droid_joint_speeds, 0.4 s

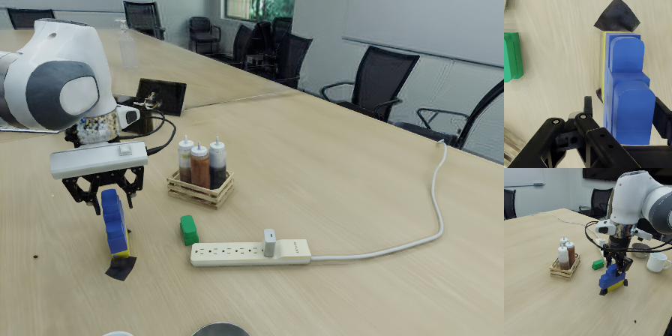R joints 0 24 24 -125 -17 147 -33, 510 244 108, 1 1 -100, -93 36 0, 57. Camera 371 -262 502, 63 57 -53, 70 -71 6

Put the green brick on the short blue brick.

[-0.13, -0.18, 0.05, 0.22, 0.19, -0.37, -0.26, 0.32]
